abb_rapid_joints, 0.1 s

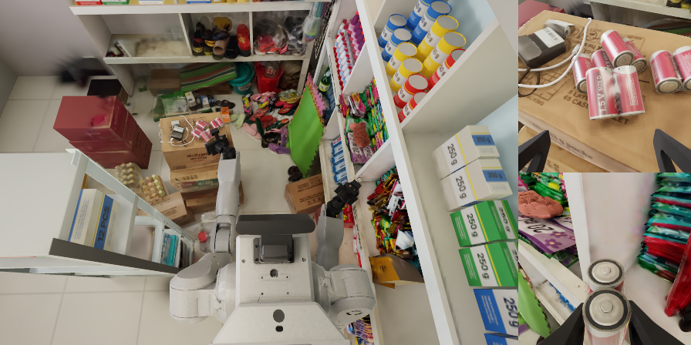R joints 18 0 -12 117 -17 -23 -40, 459 -451 140, 64 -70 -32, -74 -67 -2, 33. L joints 21 -6 0 -69 8 28 -42, 763 270 69, 68 54 -50, 55 -82 -14, 82. Camera 16 44 1358, 39 -2 -92, -3 -100 1
T_ROB_R: MoveAbsJ [18.5,-0.1,-11.8,117.1,-16.5,-23.0,-40.1], vmax, fine, tool0;
T_ROB_R: g_MoveTo 33.3;
T_ROB_L: MoveAbsJ [20.6,-5.8,0.1,-68.7,7.9,28.1,-41.6], vmax, fine, tool0;
T_ROB_L: g_MoveTo 82.4;

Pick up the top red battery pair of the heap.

T_ROB_R: MoveAbsJ [18.7,-0.4,-11.6,116.8,-15.9,-22.8,-40.2], vmax, fine, tool0;
T_ROB_R: g_MoveTo 18.7;
T_ROB_L: MoveAbsJ [21.2,-5.2,-1.6,-67.9,10.8,27.7,-42.9], vmax, fine, tool0;
T_ROB_L: g_MoveTo 83.6;
